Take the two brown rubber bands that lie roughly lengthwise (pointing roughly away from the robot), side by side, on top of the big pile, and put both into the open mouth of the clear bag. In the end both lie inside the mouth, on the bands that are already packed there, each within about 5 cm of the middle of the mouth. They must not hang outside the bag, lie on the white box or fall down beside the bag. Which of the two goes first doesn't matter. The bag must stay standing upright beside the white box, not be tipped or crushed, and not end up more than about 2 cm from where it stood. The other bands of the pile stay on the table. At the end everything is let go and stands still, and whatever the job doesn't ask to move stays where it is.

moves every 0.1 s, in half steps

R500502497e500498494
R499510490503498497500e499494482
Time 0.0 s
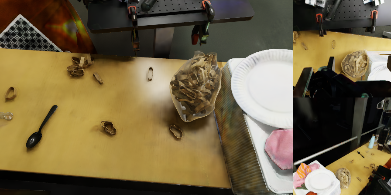C563 R524523375503600507600497509088e512434488

R496520479506498494500e497488459
R492536463510496490500e494482431
R488554445513494485500e493476398
R484570429516492482500e493474365
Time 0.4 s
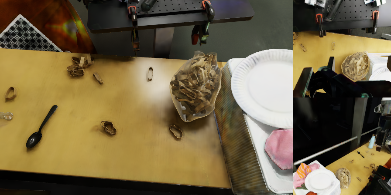C563 R521528372506599510599493510088e512433481

R480588416519492479500e493478337
R473606409520494481500e495488316
R461626407522494482500e499502301
R447644410523496486500e504518291
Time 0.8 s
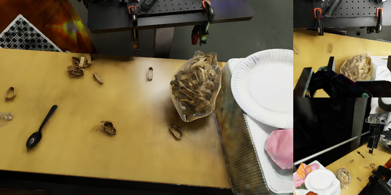C563 R515544362513597520598485511088e511431459

R431660417521496490500e511536287
R415672426520496495500e514556287
R398682437520496500500e518574294
R384684451518494505500e523592302
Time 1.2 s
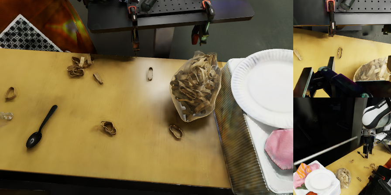C563 R500569355514594530598482510088e512438431

R372680465518492510500e527608315
R365674478518490513500e530620332
R359662489515488516500e533626349
R359646497514486517500e532630369
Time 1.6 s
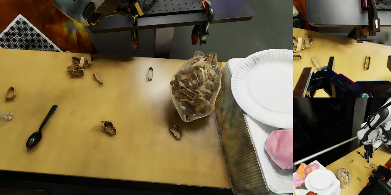C563 R482592355508592539598487512088e514451409

R360628504514484520500e533628390
R370608506514482520500e531622409
R383588505511482517500e530612427
R401568504510482516500e528596443
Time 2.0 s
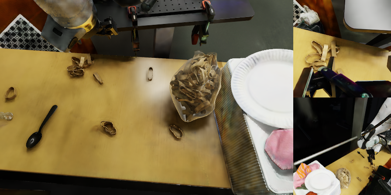C563 R461611358496588546598495519088e517468394

R422548500507486513500e525578459
R448528495503490509500e522554474
R472512491501492504500e519532485
R487502490
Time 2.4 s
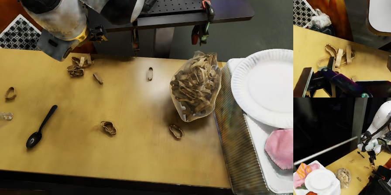C563 R451617360488586550597500524088e519477389

R496498490
R497496491
R497496494
R497498497
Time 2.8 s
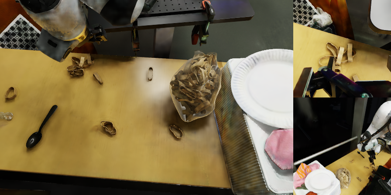C563 R451617358488586549597500525088e520477389

hold
hold
R500504503
hold
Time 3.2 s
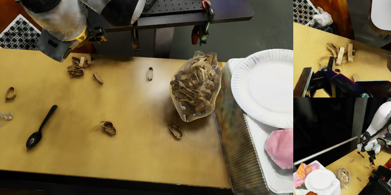C563 R451617359487586549597500526088e521478389

hold
hold
hold
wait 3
R494524514499502499460
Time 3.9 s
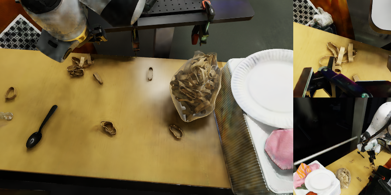C563 R451617359487586549597500525088e520479389

R487550529499502499460
R481566538500502500460
R478582546500502500460
R482586548499500499468
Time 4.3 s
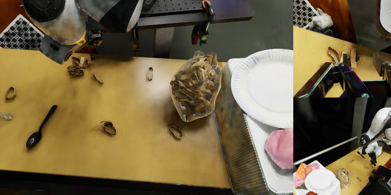C563 R448625363487586550597500525043e519483387

R487580541497500500479
R494560531496500499488
R498546524
R504538518
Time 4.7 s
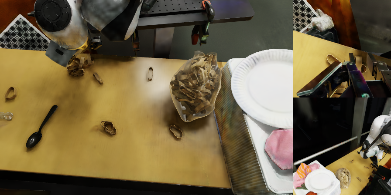C563 R446634368486586550597501525026e518489385

R504532516
R505530514
R505528514
R507526513
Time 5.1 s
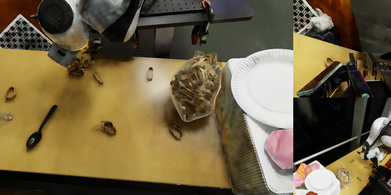C563 R445638370486586550597501525026e517492384

R507526513
R508524509
R508524506
R508520503
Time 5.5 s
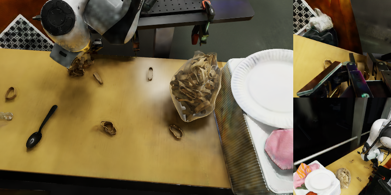C563 R445640372486586550597501525026e516493384

R508516500
R507512499
R507510496
R507510496
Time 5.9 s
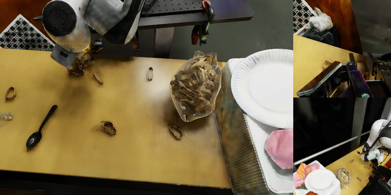C563 R445641372486586549597501525026e516493383

R507508499
R504504499
R504498499
R504496499
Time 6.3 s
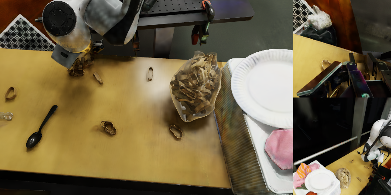C563 R445642372487587548597500524026e514494383

R504494499
R506494497
R504494499
R504494499
R503494500
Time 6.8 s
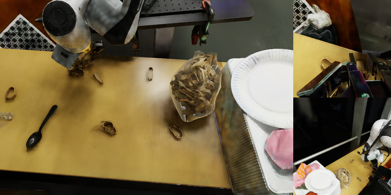C563 R446642371488587548597500525026e514493383

R501496501
R501496504
R500498506
R501498507
R501498507503500500474
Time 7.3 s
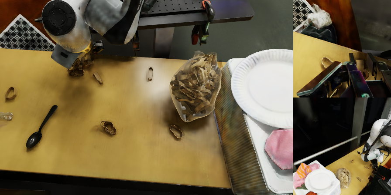C563 R446642371488587548597500525026e514493384

R501498507503500500474
R500498506503500500475
R500498506503500500489
R500498503501500501494
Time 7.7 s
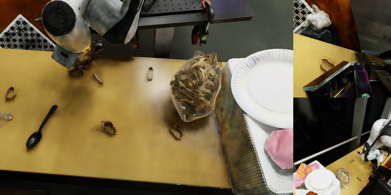C563 R446642371488587548597500524006e514493384

R499498501500500500494
R499498501500500500494
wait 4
R502480490
R505464482
R516430465
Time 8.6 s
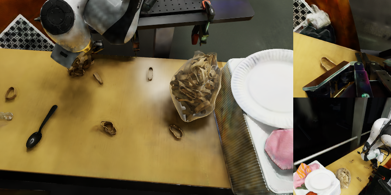C563 R447640370489587548597499524006e515491384

R526402452
R546382444500502503494
R562372443499504504494
R582376452494514508494
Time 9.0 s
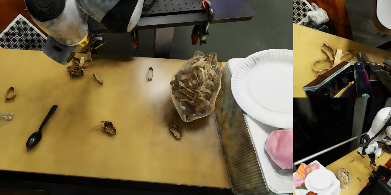C563 R453624361491588547597497523006e519480388

R594382459490520510494
R604392469484528510494
R611400474481532510494
R619408480477536508494
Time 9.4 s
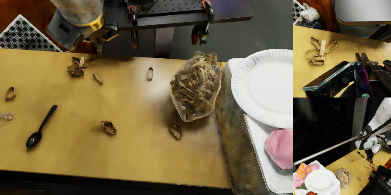C563 R466609355493590542599501514006e525468395

R626414481476540507494
R632424481472542505494
R633430480469544505494
R633438480469544505494
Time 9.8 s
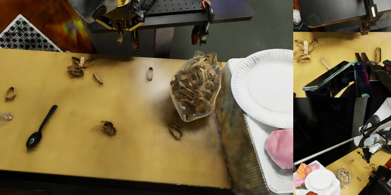C563 R487596353497595532600505493006e531454409

R633442483467546504495
R638446481466546505495
R640450481466546505495
R647456483466544502495
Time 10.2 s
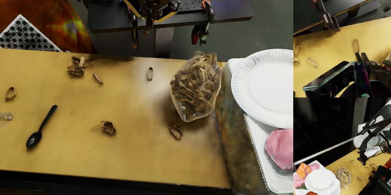C563 R507589351499598519596506473006e534444422

R650462486467544501495
R650476489470540501495
R649486490473538501495
R646502490479530501495
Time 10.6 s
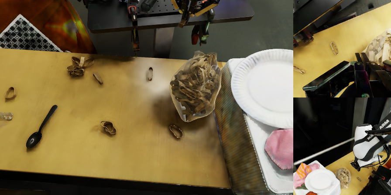C563 R531587353500600507590503457006e536440432

R643516487482524501495
R633536477486518500495
R622554466489514503495
R582566449491512505495
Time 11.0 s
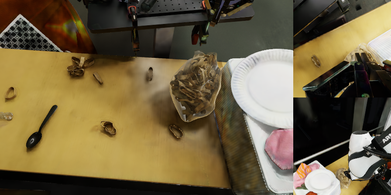C563 R552590356503600503588499452006e542441433

R551574434493510507495
R522562434494508508495
R505544439493508507495
R502526448493506504495
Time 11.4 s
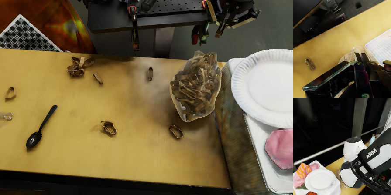C563 R555597353500600503587501451006e550446430

R507514455493506501495
R511510459494504500495
R512508461494504500495
R508510468
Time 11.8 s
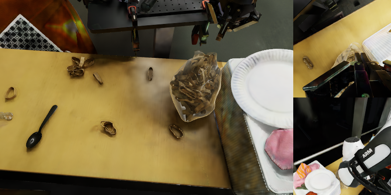C563 R556597350501600501586500449006e551448429

R503512477
R499512487
R499506496
R499500499
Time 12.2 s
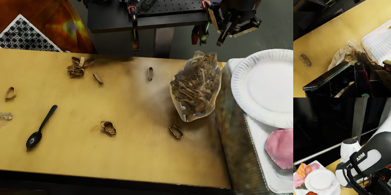C563 R556599347499600500586501449006e554450427

R501496501
R501494501
R501494504
R501494504
R501494504
R501494504
R501494504
R501494504
R495512491
R489526483
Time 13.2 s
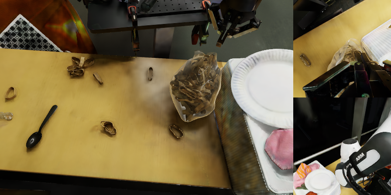C563 R556599347500600500586500449006e554451426

R483538477
R482544473
R485544473
R489548477
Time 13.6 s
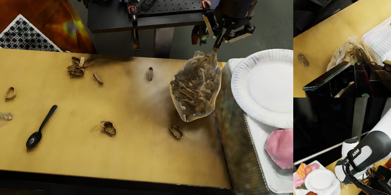C563 R554602345502600500586498448006e553452423

R493546481
R496546484
R496544484
R493542484
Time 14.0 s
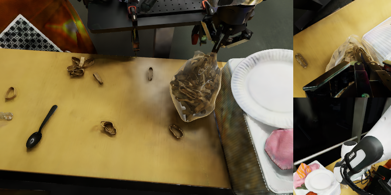C563 R554606343502600500586498449006e554455420

R493540484
R493536487
R495532489
R496526490
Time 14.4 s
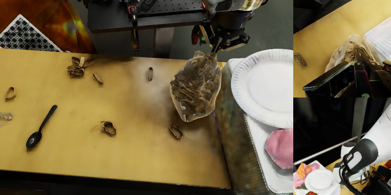C563 R553608343502600500586499449006e555456419

R497522491
R497522491
R496520493
R496520493
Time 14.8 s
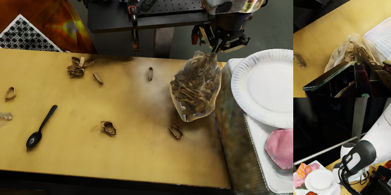C563 R553609342501600500586499449006e555458418

R497516494
R499510496
hold
hold
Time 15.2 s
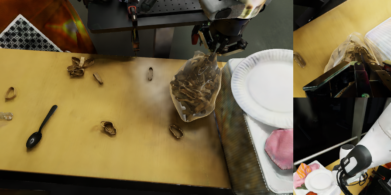C563 R552612341499600500586501449006e557460417

R501494501
R501492501
R500494503
R501494504
R501494504
R501494504
R501494504
R501494504
R501494504499500499514
R501494504499500499514
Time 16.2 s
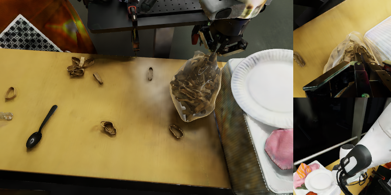C563 R553611341500600500586500449010e557460417

R500496506500500500514
R498498507501500499505
R498498507
R498500507
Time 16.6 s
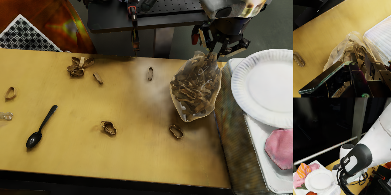C563 R553611341500600500586500449020e557459417

R500500506
hold
hold
hold
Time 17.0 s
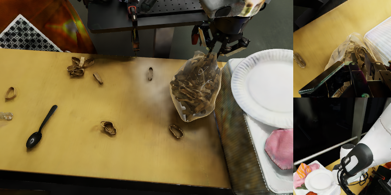C563 R553611342500600500586500449020e556458418

hold
R499478501
R499456504
R488420514
R477388528
R450378549
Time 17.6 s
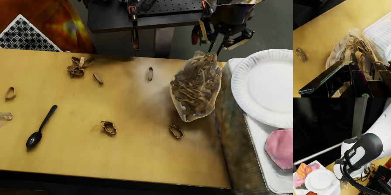C563 R551601341501600499586498450020e552453422

R429380565
R405408580506498503500
R389434587508492500500
R377466577510488499500
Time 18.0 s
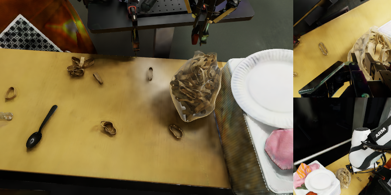C563 R536588351501600501588500452020e539441432

R370486564511482497500
R365504544511476497500
R357514527511472500500
R351522513513470502500
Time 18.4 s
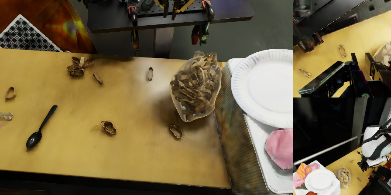C563 R516589360504600507593499463020e529438432

R351530504513470502500
R350540497514470503500
R349550487517470506500
R345558480518470507500
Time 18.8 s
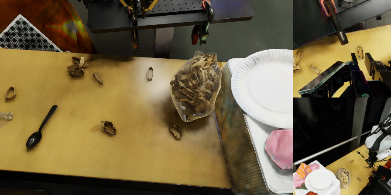C563 R497592364507599512597496476020e524439427

R343564476520470509500
R342570474518472507500
R343572476518474507500
R343574476517476506500
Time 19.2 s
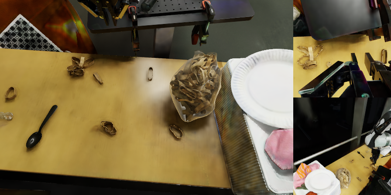C563 R473599363504598519600497493020e521449412

R345574474517480506500
R349574473514486506500
R355574473511490506500
R376566475508494506500
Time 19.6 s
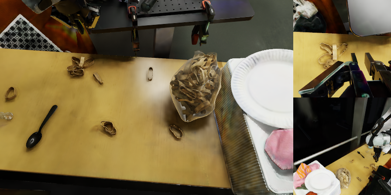C563 R452607363502597523600498500020e515459401

R397560477507496504500
R432544479506498503500
R461532479506500503500
R479522481504500504500
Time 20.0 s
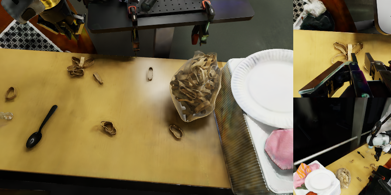C563 R443612362502597524600498500020e510465396

R489516483504498504500
R490516487504498504500
R489514488504500504500
R487514493504500504500
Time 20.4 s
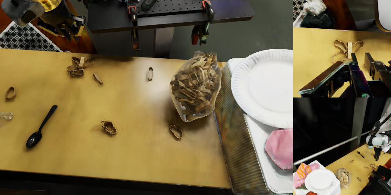C563 R443612360501597524600498501020e510466395

R487512496504500504500
R490508498
R493502501
R497496503
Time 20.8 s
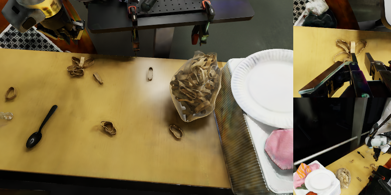C563 R441615359500597526600500502020e510469393

R500492503
R503492503
R504494501
R506496503
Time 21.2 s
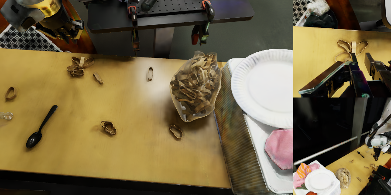C563 R441614359499597526600500502020e511469393

R506496503
R506496503
R506496503
R506496503
R504526510500500500507
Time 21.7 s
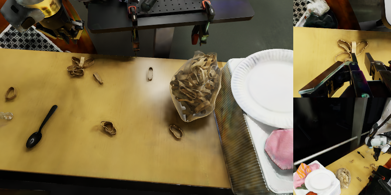C563 R441614360499597526600501501020e511470393

R505556517500500500507
R504574521500500500507
R497596523
R490602524
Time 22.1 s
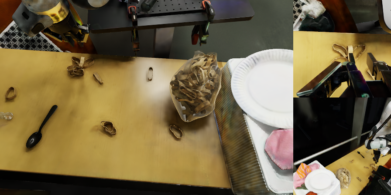C563 R444622363500596527600500499027e510473391

R484598521
R484578512497494500500
R483566503497494500500
R483558497496494499500
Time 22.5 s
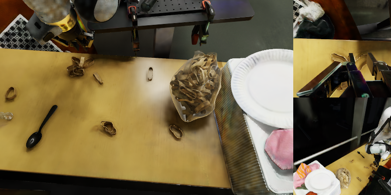C563 R444631367500596528600501498027e508479389

R486554494496494499500
R486550494496492499500
R486548494496492499500
R486546494496494499500
